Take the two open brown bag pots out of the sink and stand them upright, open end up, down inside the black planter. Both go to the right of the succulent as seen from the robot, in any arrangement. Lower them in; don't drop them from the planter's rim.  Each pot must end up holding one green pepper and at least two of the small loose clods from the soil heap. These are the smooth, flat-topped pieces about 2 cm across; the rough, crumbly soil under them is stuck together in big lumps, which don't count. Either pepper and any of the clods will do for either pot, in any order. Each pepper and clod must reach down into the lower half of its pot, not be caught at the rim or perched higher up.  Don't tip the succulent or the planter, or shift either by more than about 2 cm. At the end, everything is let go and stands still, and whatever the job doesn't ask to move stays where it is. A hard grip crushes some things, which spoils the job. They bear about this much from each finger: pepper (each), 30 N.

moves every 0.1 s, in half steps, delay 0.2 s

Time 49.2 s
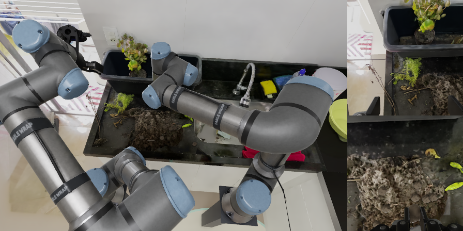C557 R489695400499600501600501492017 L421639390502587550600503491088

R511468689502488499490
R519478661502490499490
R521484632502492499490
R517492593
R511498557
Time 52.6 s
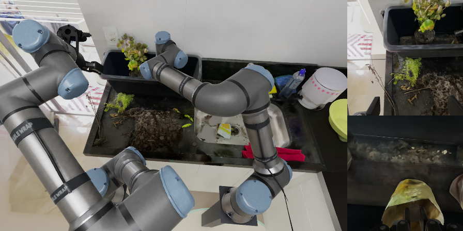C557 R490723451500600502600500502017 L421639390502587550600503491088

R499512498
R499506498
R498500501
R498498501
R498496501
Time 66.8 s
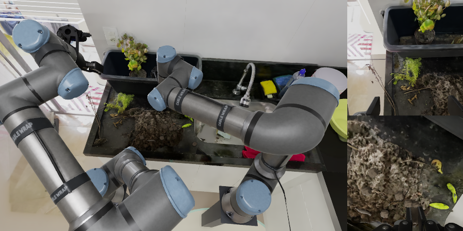C557 R495700397500600500590500543012 L421639390502587550600503491088

R469434689498520499500
R479436701498520499500
R491442695498520499500
R501454671498518501500
R506468632498514501500
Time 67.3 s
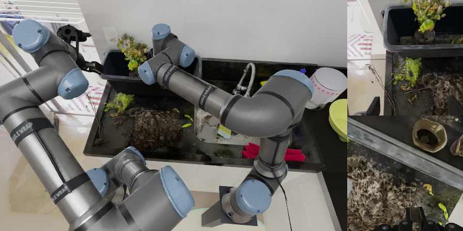C557 R491691420500600500594500535012 L421639390502587550600503491088

R507482586498510501500
R505492551
R502498527
R502502512
R499502504
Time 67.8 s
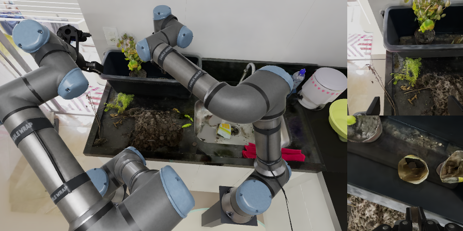C557 R491686439500600499596500529012 L421639390502587550600503491088

R499504502
hold
hold
hold
R497532511500508500500
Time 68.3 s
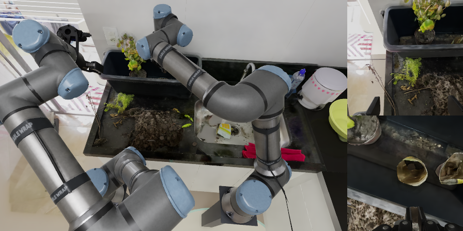C557 R491686440500600499596500528012 L421639390502587550600503491088

R493602540498530499500
R492672565498550499500
R493692569496554499500
R497656553496544499500
R500606534498530499500
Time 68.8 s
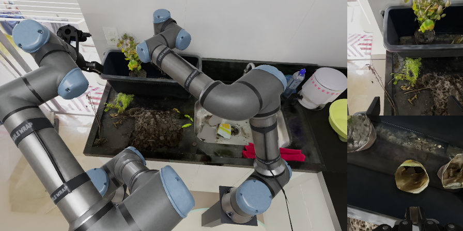C557 R490696444500600498598500519012 L421639390502587550600503491088

R501558518498516499500
R500530508500508500500
R501514504
R501506502
hold
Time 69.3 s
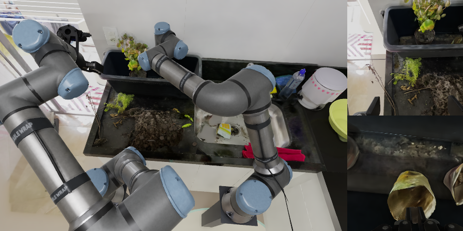C557 R490711449500600496600500504012 L421639390502587550600503491088

hold
hold
hold
R499496498
R500496500
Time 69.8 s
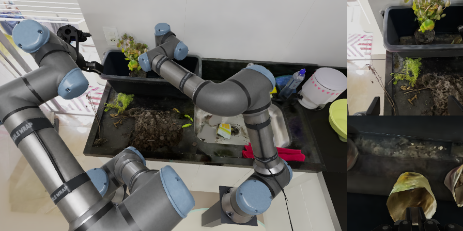C557 R490712450500600497600500503012 L421639390502587550600503491088

R500496500
R500496500
R500496500
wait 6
R498532501
R498590501500496500500
R500620500
R501612498
R501582498
R501550498
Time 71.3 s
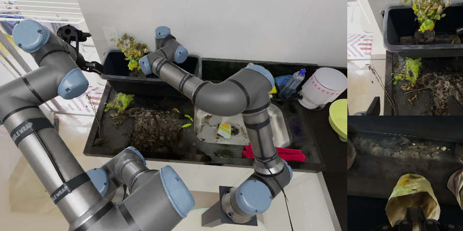C557 R490718450500600497600501504012 L421639390502587550600503491088

R501530498
R501518498
R501512498
R501510498
R501506498
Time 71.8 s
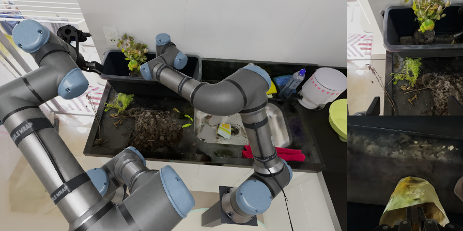C557 R490726450500600497600501505012 L421639390502587550600503491088

hold
hold
hold
hold
hold
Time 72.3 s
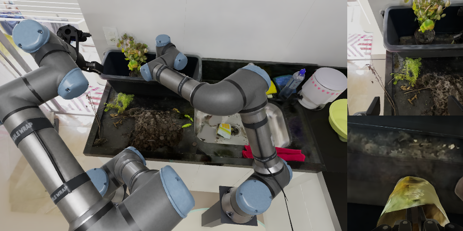C557 R490727449500600497600500505012 L421639390502587550600503491088

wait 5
R499498502500498500509
R499498502500498500509
R499498502500498500509
R500500500500500500509
hold
hold
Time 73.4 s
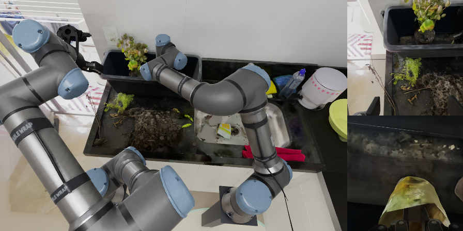C557 R490727450500600497600500506020 L421639390502587550600503491088

hold
hold
hold
hold
hold
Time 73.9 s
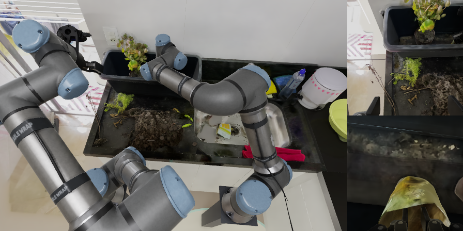C557 R490727449500600497600500505021 L421639390502587550600503491088

hold
R500488500
R500474500
R500464500
R499452502
R499446502
R499444502
R499442502
R499452502
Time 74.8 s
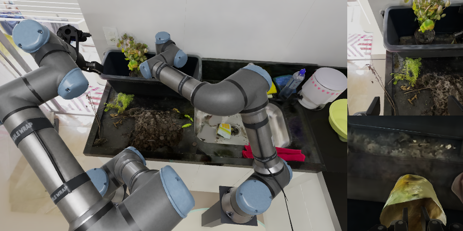C557 R490723449500600496600500505021 L421639390502587550600503491088

R499454502500500500513
R501456502500500500513
R500466500500500500513
R500474500500500500513
R500482500
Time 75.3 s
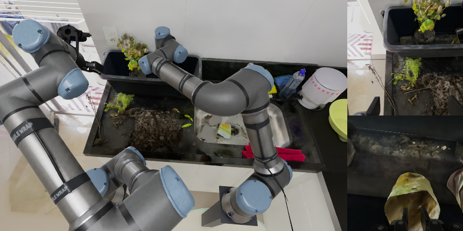C557 R490716449500600496600500505026 L421639390502587550600503491088

R501488502
R499490502
R499492502
R499494502
R500496500
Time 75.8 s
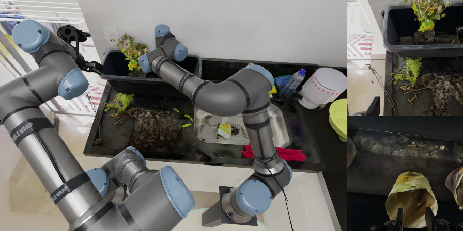C557 R490714449501600496600500505034 L421639390502587550600503491088

hold
hold
hold
hold
hold
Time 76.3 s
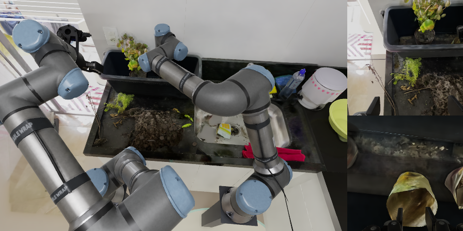C557 R490713450500600496600500505034 L421639390502587550600503491088

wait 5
R504452486502508501500
R516350447504526507500
R533256402505544511500
R531276407505540511500
R534288404503540511500
R526358432502528508500
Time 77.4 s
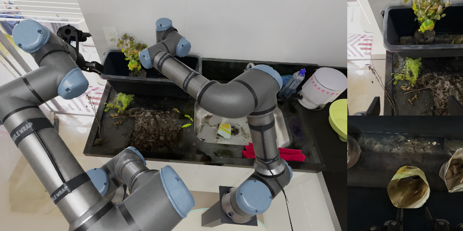C557 R492700445498600498600502497034 L421639390502587550600503491088

R518410455502518506500
R511450474501510502500
R504476486
R502488491
R501496496
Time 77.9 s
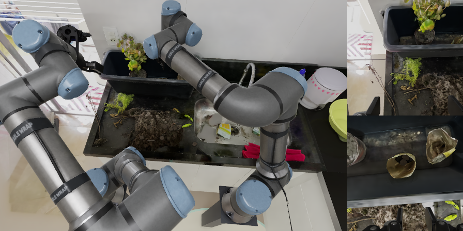C557 R496679435494600500598506483034 L421639390502587550600503491088

R499498498
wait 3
R498504499
R496512493500506500500
R495526483498514501500
R493542471498524501500
R492558459498534499500
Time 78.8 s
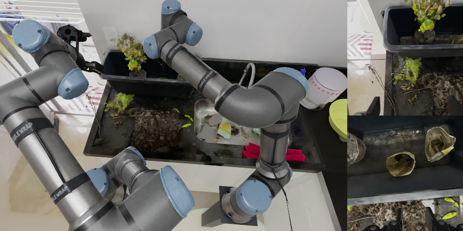C557 R495678434494600500598506481034 L421639390502587550600503491088

R490574445498542499500
R492590431497550497500
R494602418497558497500
R499614406497564497500
R506620396497568497500
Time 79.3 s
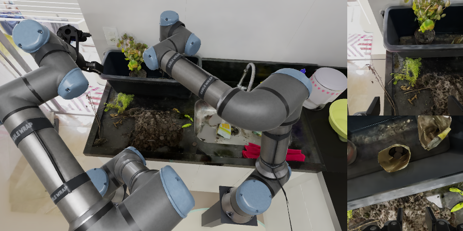C557 R494687428495600499593505464034 L421639390502587550600503491088

R512626388496572495500
R521628381498574494500
R528628379498574494500
R536624376499574496500
R543618379499570496500
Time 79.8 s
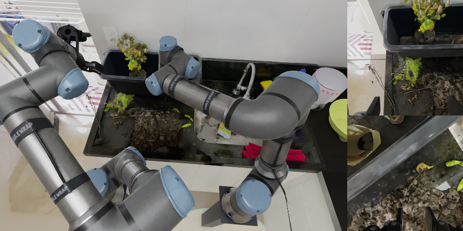C557 R495705412497600499575502434034 L421639390502587550600503491088

R549610383499568496500
R551600391499562496500
R549588400501556498500
R545574413501548498500
R540560430501538498500
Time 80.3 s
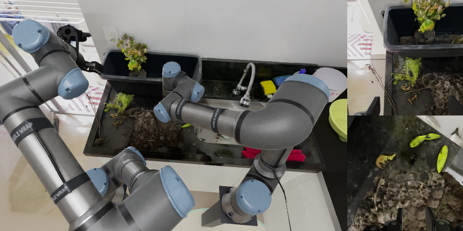C557 R501722394499600499546500411034 L421639390502587550600503491088

R531544449499528498500
R519528467500518500500
R511516482500510500500
R505508490
R503504495
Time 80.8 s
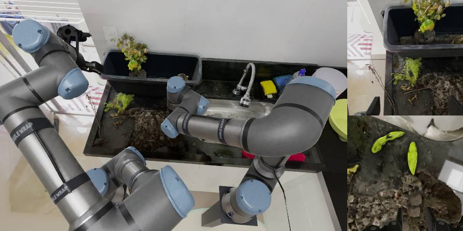C557 R506730385500600500529500404034 L421639390502587550600503491088

R501502498
hold
hold
hold
R500512500
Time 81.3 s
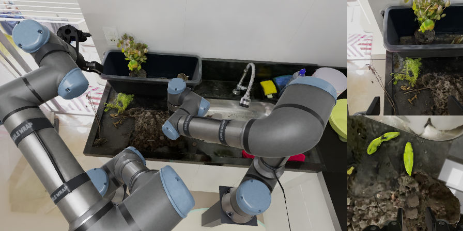C557 R507731384500600500527500404034 L421639390502587550600503491088

R500524500
R499534498
R499540498
R499542498
R498540499
R498536499
R498534499
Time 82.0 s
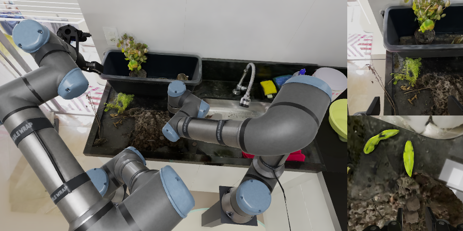C557 R507735384500600500527500404034 L421639390502587550600503491088

R499530498
R499528498
R499526498
R499524498
R499520498
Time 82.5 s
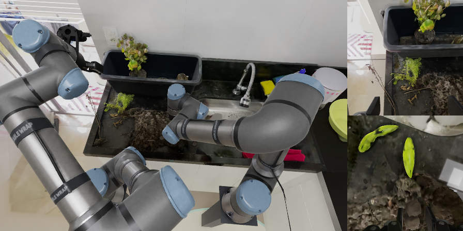C557 R506740383500600500527500404034 L421639390502587550600503491088

R499518498
R499516498
R500516500
R500514500
R500510500500500500477
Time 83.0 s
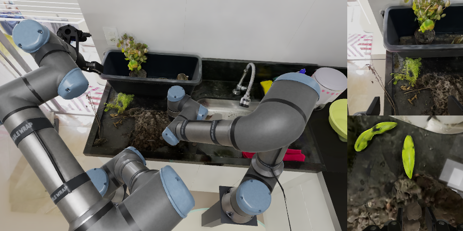C557 R506742383500600500527500404034 L421639390502587550600503491088

R500508500500500500477
R502504499500500500477
hold
R502504499499500498491
R502502499499500498492
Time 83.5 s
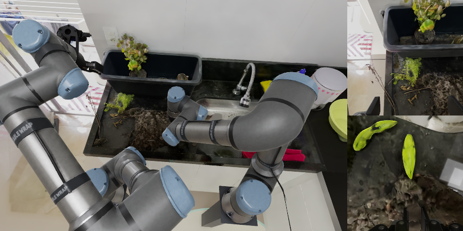C557 R506744383499600500527501404019 L421639390502587550600503491088

R502502499499500498492
hold
hold
hold
hold
R498488501
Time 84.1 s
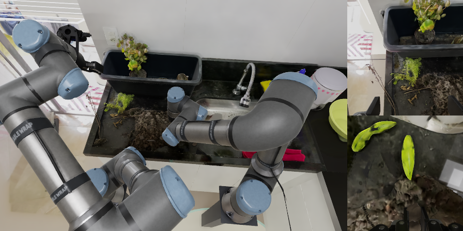C557 R506744383500600500527500404019 L421639390502587550600503491088

R498476501
R498476501
R496478501
R496484501
R496490501
R498492501
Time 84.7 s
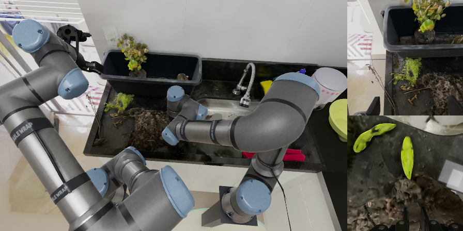C557 R507742383501600500527500404019 L421639390502587550600503491088

R498496501
hold
hold
hold
hold
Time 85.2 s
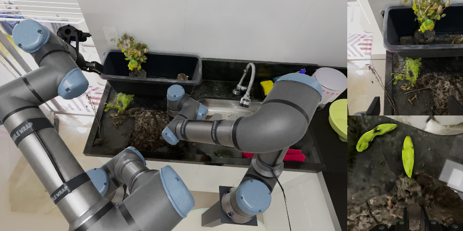C557 R506741383500600500527500404019 L421639390502587550600503491088

R498496509
R493474531500496500490
R484442565500492500490
R481402604499486498490
R481358639499482498490
R492320663499478498490
R498350632499482498490
R516330637499480498490
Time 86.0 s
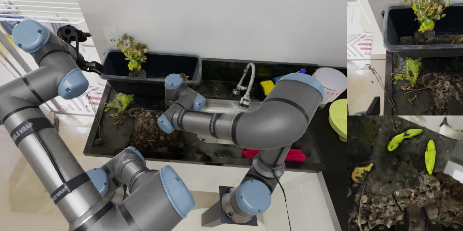C557 R503730394500600500532500405019 L421639390502587550600503491088

R532316635501480498490
R548298634501478498490
R560294624501478498490
R563314604499482498490
R556354575499486498490
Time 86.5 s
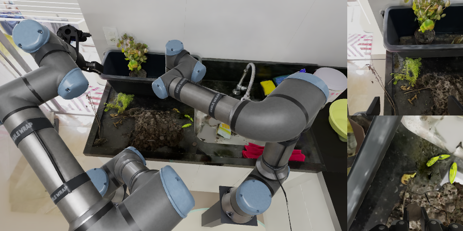C557 R505703415501600501542501409019 L421639390502587550600503491088

R542404548499490498490
R527444527
R517472514
R509488508
R506496505
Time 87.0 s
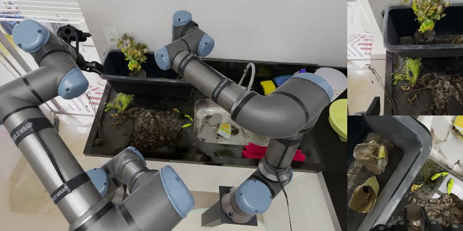C557 R512682426501600501549500413019 L421639390502587550600503491088

R505500503
R504502501
hold
hold
hold
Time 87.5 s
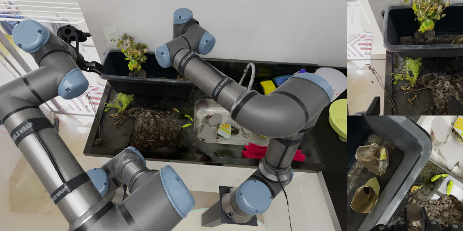C557 R513681427501600501549500413019 L421639390502587550600503491088

hold
R498516521500498500490
R500556575500488500490
R508610644502476499490
R518660701502466499490
R521640673502470499490
R532656676501470498490
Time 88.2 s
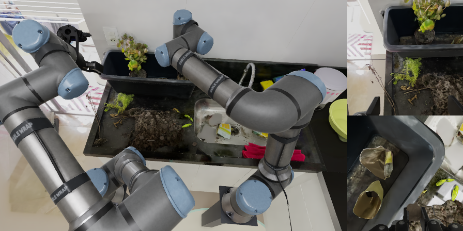C557 R513687434502600501553500415019 L421639390502587550600503491088

R532634643501476498490
R527600603501482498490
R518566568502488499490
R509536537500494500490
R504516520
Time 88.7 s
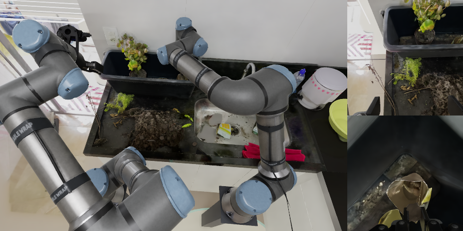C557 R517709458503600502564500423019 L421639390502587550600503491088

R501506510
R499500504
hold
hold
hold
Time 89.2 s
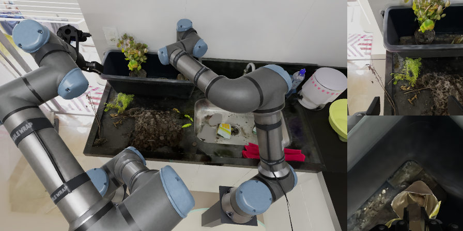C557 R518712462503600502566499425019 L421639390502587550600503491088

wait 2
R498530501
R498586501502498499490
R498616501
R499606498
R499576498
R499544498
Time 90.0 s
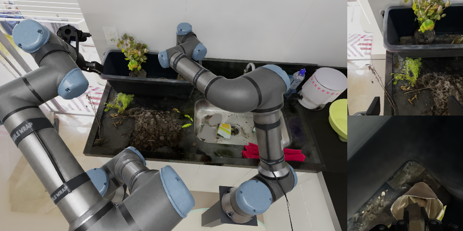C557 R518719462502600502566500425018 L421639390502587550600503491088

R499524498
R499512498
R499508498
R499506498
hold
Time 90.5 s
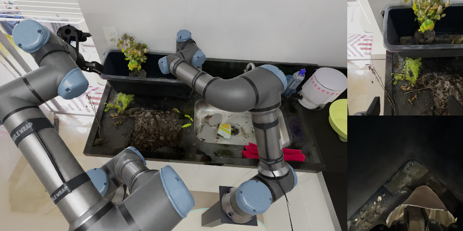C557 R518726462503600503566500425018 L421639390502587550600503491088

hold
hold
hold
R501498502500498500514
R501498502500498500506
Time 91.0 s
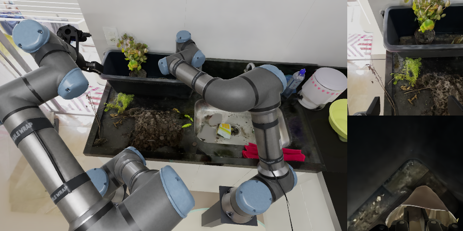C557 R518727462503600503567500425018 L421639390502587550600503491088

R501498502500498500506
R501498502500500500506
hold
hold
hold
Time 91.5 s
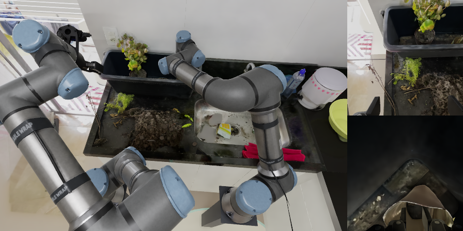C557 R518727462503600502567500426025 L421639390502587550600503491088

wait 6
R499488498
R499476498
R499464498
R498452501
R498446501
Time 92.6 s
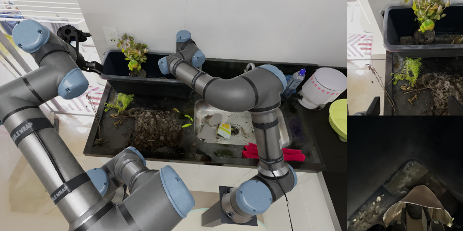C557 R518726462503600502567500426024 L421639390502587550600503491088

R498444501
R498444501
R498456501
R498458501501500502509
R498460501501500502510
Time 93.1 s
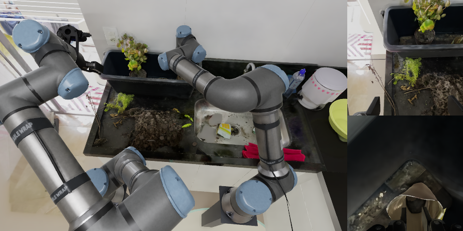C557 R518719462503600502567499426024 L421639390502587550600503491088

R498468501501500502510
R500476500500500500509
R500482500
R500488500
R500490500
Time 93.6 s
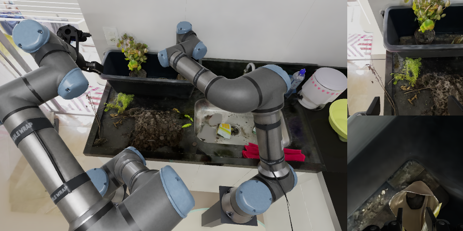C557 R518715462503600502567500426034 L421639390502587550600503491088

R500492500
R500494500
R498496501
hold
hold
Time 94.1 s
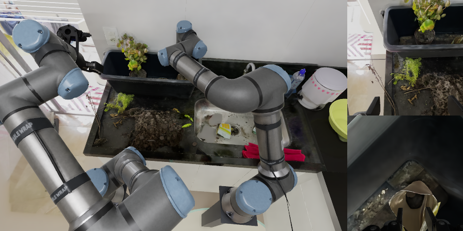C557 R518714462503600502567499426034 L421639390502587550600503491088

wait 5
R492478481501502502500
R477424436501510502500
R462360374501520502500
R457308315499530502500
R466336339499526502500
R476338328499528502500
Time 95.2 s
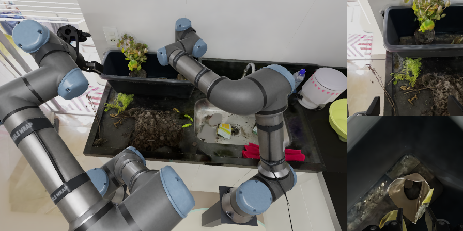C557 R515706456502600503564500423034 L421639390502587550600503491088

R486372354499522502500
R493410392498516501500
R498444430500510500500
R501472460500506500500
R502488479
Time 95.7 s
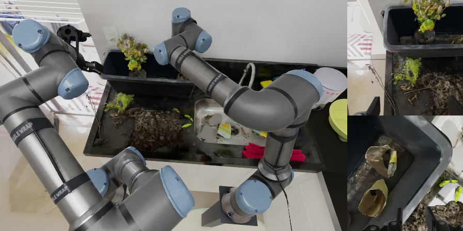C557 R511683433501600502554501416034 L421639390502587550600503491088

R501494489
R503498495
hold
hold
hold
